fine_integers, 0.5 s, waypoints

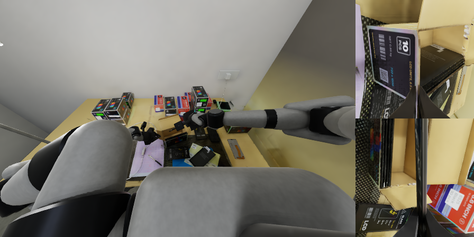R 473 8 235, 44 33 -83, 71 44 55, 5. L 449 186 126, 43 -64 -64, 22 -61 76, 2. Base. Camera 64 58 702, 69 0 -72, 0 -100 0
47275,756,23508,13468,24545,7648,489,44875,18583,12610,22346,4961,3861,190,0,0,0

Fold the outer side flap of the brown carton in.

43802,-4652,22319,11550,23703,10276,0,45146,17433,14588,22355,5011,3878,4508,0,0,5
